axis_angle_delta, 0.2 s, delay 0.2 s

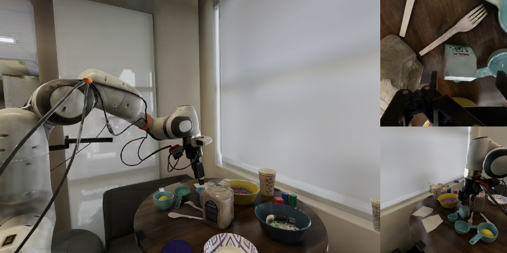R 570 171 119, 17 -5 -99, 25 97 -1, 77. Camera 171 -552 425, 44 89 -7, 90 -44 -2

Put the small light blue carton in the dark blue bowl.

position: 1.6 -0.3 -0.3; rotation: -0.01 -0.07 -1.00 4.0; gripper: 7.6
